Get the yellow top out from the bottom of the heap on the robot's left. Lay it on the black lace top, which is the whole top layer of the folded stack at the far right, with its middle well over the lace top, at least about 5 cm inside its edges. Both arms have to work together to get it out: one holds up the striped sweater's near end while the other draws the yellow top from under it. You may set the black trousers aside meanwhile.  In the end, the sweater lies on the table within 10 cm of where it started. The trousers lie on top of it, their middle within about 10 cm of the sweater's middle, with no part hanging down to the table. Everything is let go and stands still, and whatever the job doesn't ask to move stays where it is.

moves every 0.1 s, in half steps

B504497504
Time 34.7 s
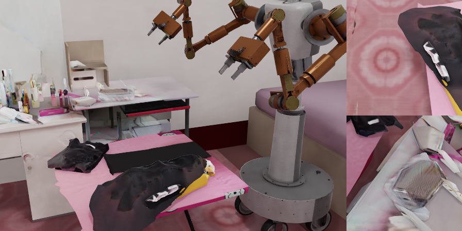C520 R473583800432569474431453555084e529611847 L550583585434570473464502593084e614614600 E500549

B508494508
B512492512
B515490514
B516489516
B516488516
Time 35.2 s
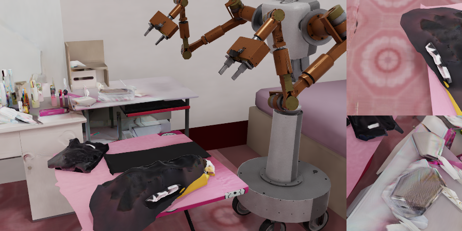C520 R468583796433569473430453553084e523611845 L550583584435570472462502592084e613614600 E500549

B516488516
B516488516
B516488516
B516489516
B516489516
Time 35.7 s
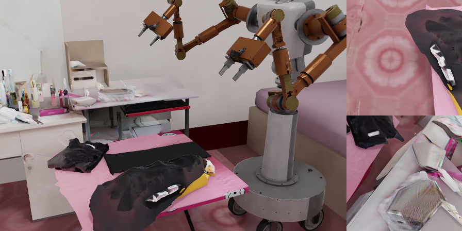C520 R460583790434569470428453550084e513611841 L550583581436570469458502591084e613614600 E500549

B515489516
B515488516
B515488516
B516488516
B516488516
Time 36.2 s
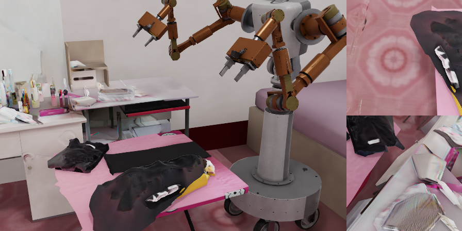C520 R453583783435569468426453548084e504611837 L551583578437570467455502589084e613614599 E500549

B516489516
B516489516
B516489516
B516488516
B516488516
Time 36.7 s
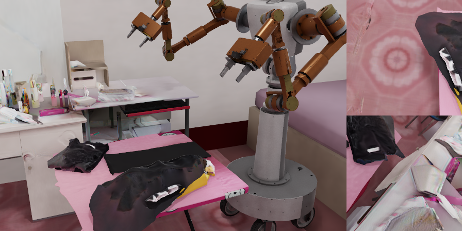C520 R446583777437569465424453545084e495611832 L551583575438570464451502587084e612614599 E500549

B516488516
B516488516
B515489516
B515489516
B515489516
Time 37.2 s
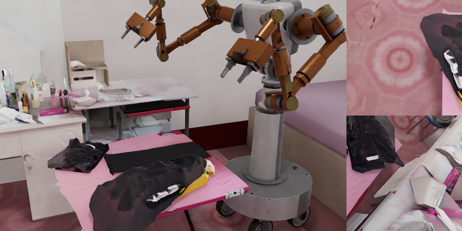C520 R439583770438569463422453542084e486611827 L552583573440570462448502586084e612614599 E500549

B515488516
B516488516
B516488516
B516488516
B516488516
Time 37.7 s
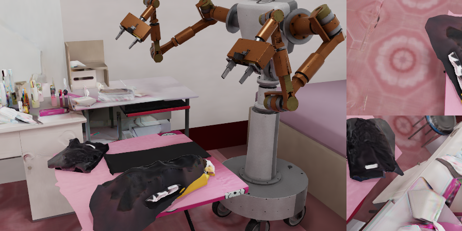C520 R433583763440569460421453539084e477611822 L553583570441570460445502584084e612614598 E500549

B516488516
B515489516
B515489516
B511492511
B507494507
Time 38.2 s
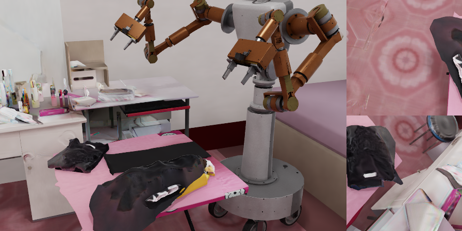C520 R427583756441569458419453536084e470611816 L553583567443570458442502582084e612614598 E500549

B504496504
hold
hold
hold
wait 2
R506512494498500496500 L495512511498502499500
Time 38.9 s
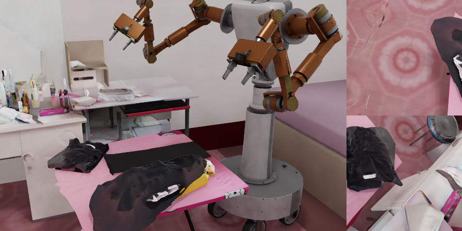C520 R426583755441569458419453536084e469612815 L553584567443570458442502581084e612615598 E500549

R511524491495500489500 L491526520498504496500
R525554481490502479500 L481556545497506491500
R538580473485504468500 L472578566493508488500
R546596468484504463500 L467592577493512486500
R546598464483504462500e572558498 L468594575495512487500
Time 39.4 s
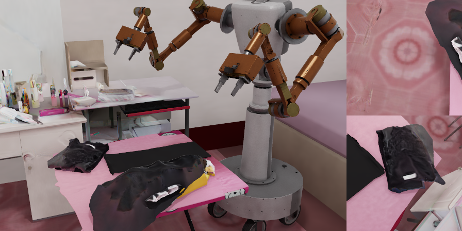C520 R434601748458576451412479542084e481623812 L547601582446573458449511585084e618625608 E500549

R548600465483504462500e575556503 L467594577495510487500
R547602467483502462500 L466596578493510486500e525542563
R547600467482504459500 L468596580493512486500
R550598466482504459500 L469596581494512484500
R552594465483504462500 L473592583494512484500
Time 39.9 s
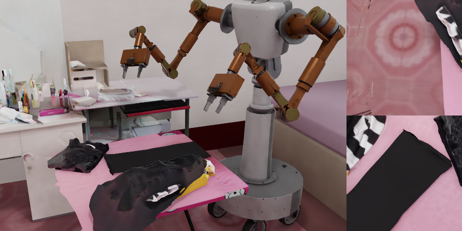C520 R447627739485577438413519545084e502636811 L538625602452577458460523589084e625634623 E500549

R554594464484504460500 L472590587493512486500
R555594462484504460500 L476588588493512486500
R555592462484506463500 L481586589493512486500
R557592462490512469493 L481582591492514487500
R559592463496516473493 L485580594492516487500e504506522
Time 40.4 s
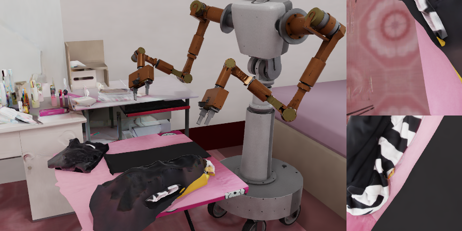C520 R461651729504571429428551547079e524642809 L532648626457580458474533591084e628638634 E500549

R562590462501518477488 L488576596491520489491e505502513
R560588461505520479490 L489570594490524490491
R565590457505520479488 L495572600490526490490
R568590457505520479490e566506509 L498568603490526490492
R570588458505522479487e558504518 L500566604488526489490e488498518
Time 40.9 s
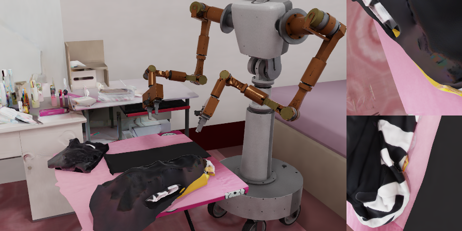C520 R477675718504572431450562561058e545644806 L530667653456580460498544590067e629640641 E500549

R569586460506520480490 L502562603490524490492e478494514
R564584459506520480488 L504560604490524490491
R569582455506520480490e541498504 L505560610490526490492
R568582457506520480488e528500512 L504560612490526490490
R565584462506520480490 L505560610488526489492e465488541
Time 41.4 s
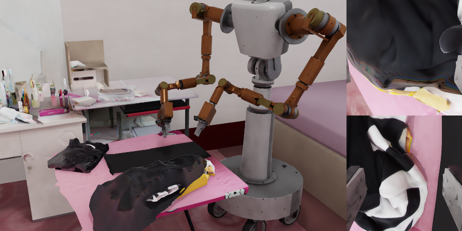C520 R494697707505575434475565572037e557644807 L531684681454581463524551582050e624639651 E500549

R565578462505520482488 L506558608490526490491e459482540
R563572461504518483491e516498498 L504552602490524493493
R544552472503512488494e492506516 L502538576492516494495
R522532486503506492500 L501524549496510495500
R509512494 L500510522498506499500e479490503
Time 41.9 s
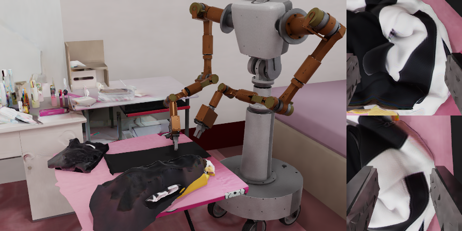C520 R506712700507577436492564576025e560643806 L532694701453581465539555574041e618636661 E500549

R504502498e494502508 L501502506e482492490
Re493504510
hold
hold
hold
L501512496499500497500
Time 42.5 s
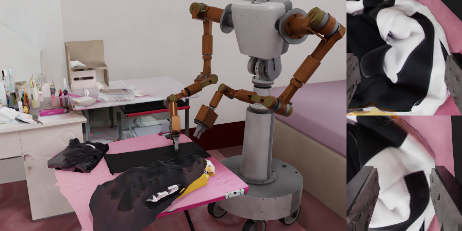C520 R506712700507577436492564577025e560644806 L532695701453581465540555574041e616635659 E500549

L502522489497502493500
L507548478493508488500
L509570470491510484500e483492479
L510578463491510482500e479490478
L507574461490512483500
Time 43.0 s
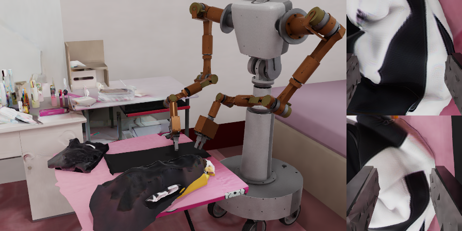C520 R506712700507577436492564577025e560644806 L534710695461584463552554566041e614634657 E500549

L504566469493510488500
L501556474497506491500
L496542481497502493500
L491532484e483490500
L491520492500500500486e482490495
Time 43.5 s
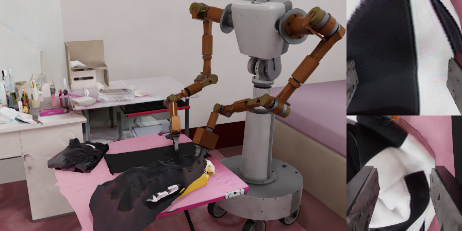C520 R506712700507577436492564577025e560644806 L534723690465585462558552563036e612633657 E500549

L493510493499500502486
L498504496499500502478
L498500499500500500481
L498500499500500500492
L498500499498502499494
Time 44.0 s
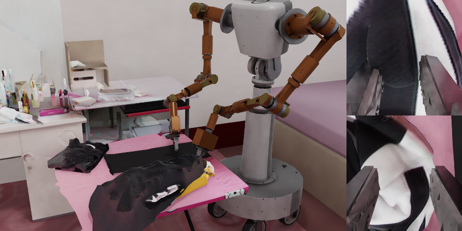C520 R506712700507577436492564577025e560644806 L534724690464586462557552564016e611632657 E500549

L498498499498502499494
L498498499498504499494
L498500499500504500485
hold
hold
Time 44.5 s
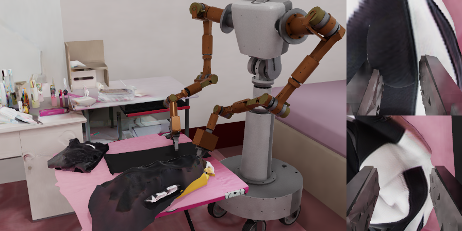C520 R506712700507577436492564577025e560644806 L534724689464586462557552564016e611632657 E500549

hold
hold
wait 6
L501496498
L501492498501500498490
Re475510526 L502480497503500495490
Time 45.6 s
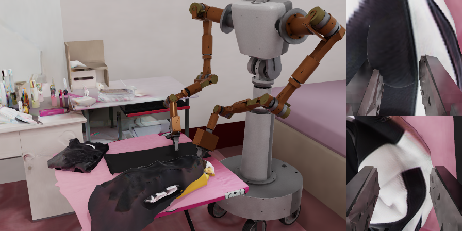C520 R507712699507577436492564576025e559644807 L534723688465586463558551564015e611632655 E500549

Re466512535 L503470495506500495490
L504466491506502495490e484488455
L504462491507502493490e480486452
Re467508531 L502462489507502493490
Re460510538 L505464489507502493490
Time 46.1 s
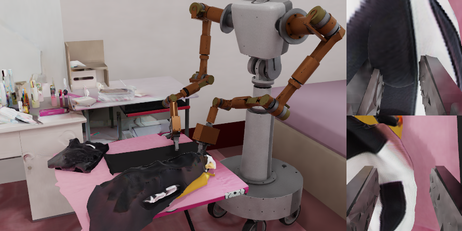C520 R506712699507577436492564576025e554645811 L536714686471590468562543565015e609630644 E500549

R497506501 L509466487507502493490
R503508492 L511468483507504493490
R507514483 L515472481506504495490
R508518474e464504507 L517474478506504495490
R509522470e458504505 L520478475506504495490e505490447
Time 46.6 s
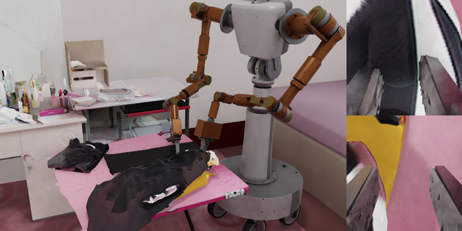C520 R508715695507577436492564576025e550646811 L539706681475594475568535564015e610629634 E500549

R510526471 L521482473505504496490e506490448
R509526470500502500500 L522482471505504496490
R509526470 L524482473506504495490
R508524471e464500492 L520486478505502496490
R504522476e461502497 L516490484504502498490
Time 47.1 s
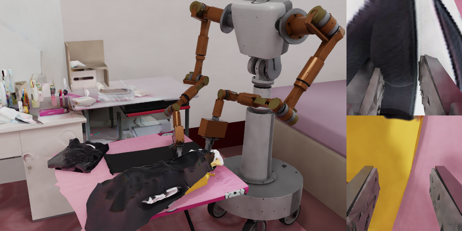C520 R511721686507577436492564576025e545645805 L545702674477595480572530562015e613627623 E500549

R497518486 L510496492
R499512494 L504498498
R496508502
R494506505e480504515
R495504507
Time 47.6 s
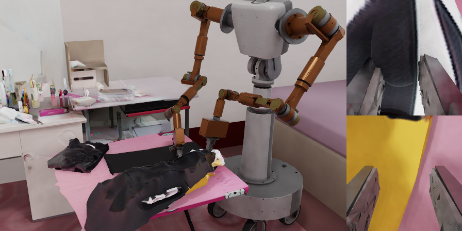C520 R511723684507577436492564576025e543645804 L546701673478596481573530562015e614627621 E500549

R494504508
R495506507
R495506507
R497504505
R498502503
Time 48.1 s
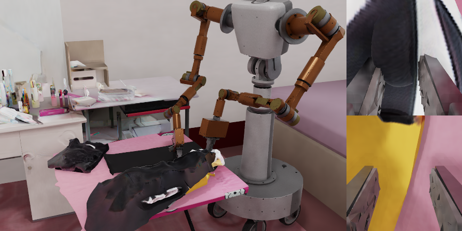C520 R510724685506577436492564576025e541645805 L546701673478596481573530562015e614627621 E500549

hold
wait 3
R498500499
R499502497
R501504496
R501504496
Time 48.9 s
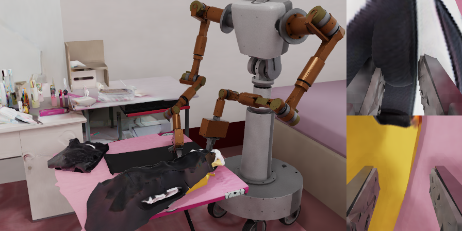C520 R510724684506577436493564577025e540645805 L546701673478596481572529562015e614627621 E500549

Re484502509
R499502497499502502500e480502511
R497504498
R499504497
R499504497
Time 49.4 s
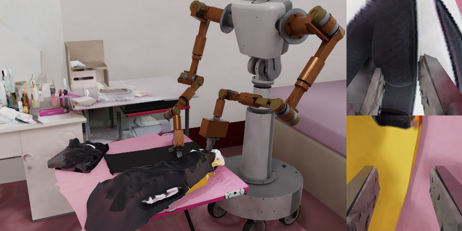C520 R510725684505577436493564576025e538645805 L546701673478596481572529563015e614627621 E500549

R499504497
hold
R499502497e482500502
R501502496e479500503
R498502496
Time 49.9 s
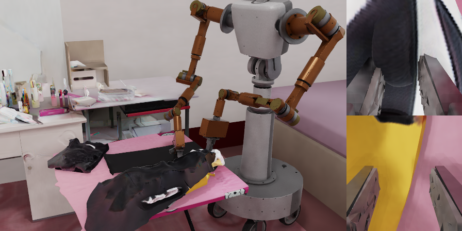C520 R511726683505577436493564576025e536645805 L546701673478596481572529563014e614627621 E500549

R498504496
R499504497
R499502497
R501502496
R499504494
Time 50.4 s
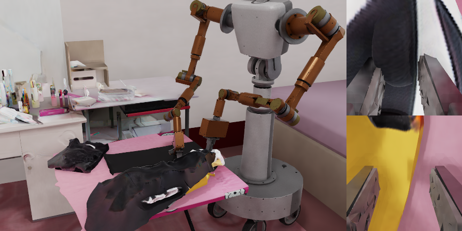C520 R510727682505577436493564576025e535645804 L546701673478596481572529563014e614627621 E500549

R499504494e484498499
Re482500502
R499500497
R497502498
R499504497
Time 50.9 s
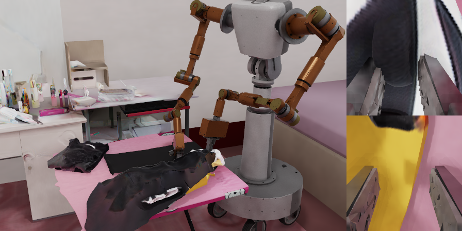C520 R510728681505577436493564576025e533645804 L546701673478596481572529563014e614627621 E500549

R499504497
R501502496
R501502496
R498504496
R498504496e484498499
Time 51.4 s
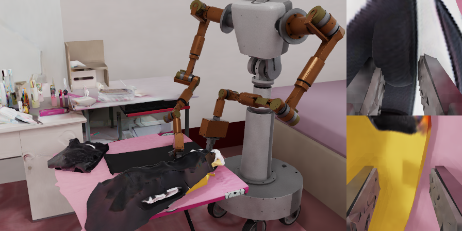C520 R510728680505576436494565576024e532644803 L546701674478596481572529563014e613627621 E500549

R500500500
R500500500
hold
R500498500
R501498503
hold
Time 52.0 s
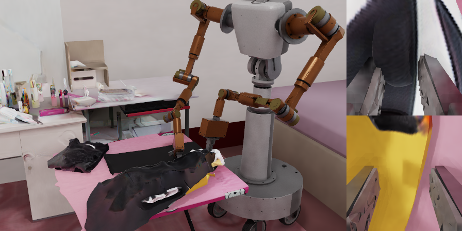C520 R510728680505576436493565576024e531644803 L546701674478596481572529563014e613627621 E500549

hold
hold
hold
R499496497498500499491
R499494494500500500491
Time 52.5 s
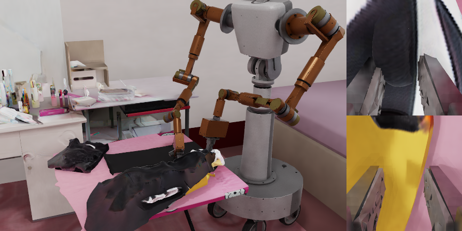C520 R510728680505576436493565576018e531644803 L546701674478596481572529562014e614627621 E500549

R500496493500500500490
R500498493500500500492
R500498493500500500488
R501500491500500500489
R501500496500500500490
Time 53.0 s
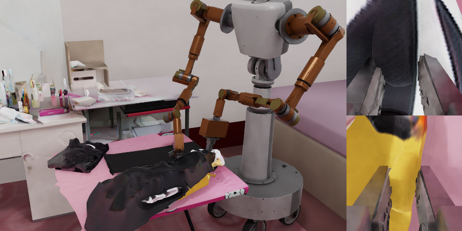C520 R510728678505576435495565576010e530644802 L546701674478596481572529562014e614627621 E500549

R501500498500500500490
R500500500500500500491
Re491500503
Re491500503
hold
